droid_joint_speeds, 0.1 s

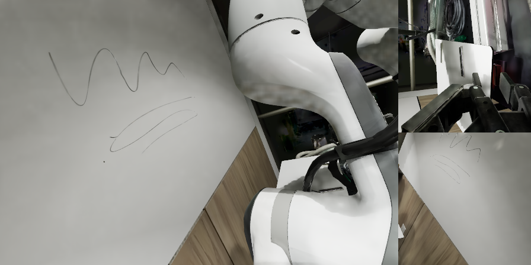R joints 40 43 16 -113 -31 88 81, 266 211 63, -15 -90 -42, -3 42 -91, 30. Camera 225 594 462, 60 -78 -18, -76 -49 -43

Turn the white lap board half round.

[0.00, 0.01, 0.01, 0.01, 0.00, -0.01, 0.00, 0.66]
